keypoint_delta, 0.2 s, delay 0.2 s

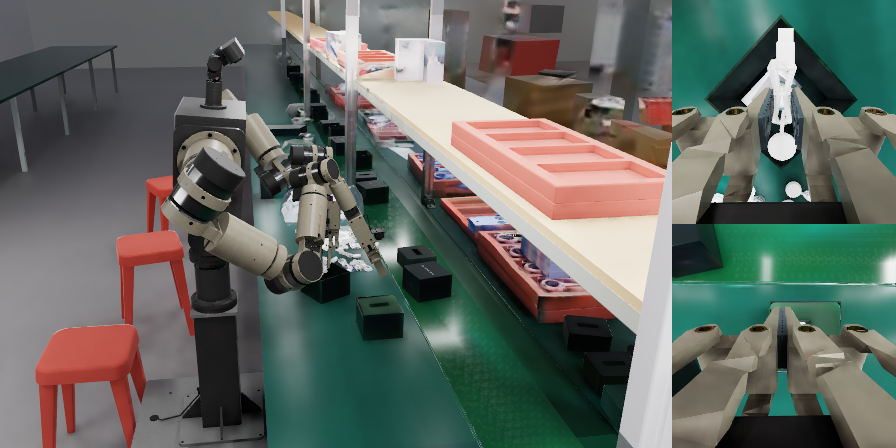R 121 701 1563, 43 90 6, 14 0 -99, 0. L -33 760 1751, -3 96 -28, -99 0 12, 14. Camera 858, 0 34 94, 100 0 0

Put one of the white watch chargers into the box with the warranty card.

R500500500499500505501500496 L501524502503501499494501500
